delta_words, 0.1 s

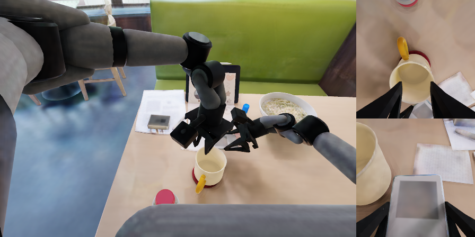R 170 500 375, -78 63 2, 4 2 100, 63. L 65 386 271, -10 98 -18, -71 5 70, 34. Base. Camera 565, 0 72 70, 100 0 0

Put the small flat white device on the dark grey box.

R left 45 up 1 away 30 cw 1 close 41 L right 0 tipaway 0 open 1 B500500500
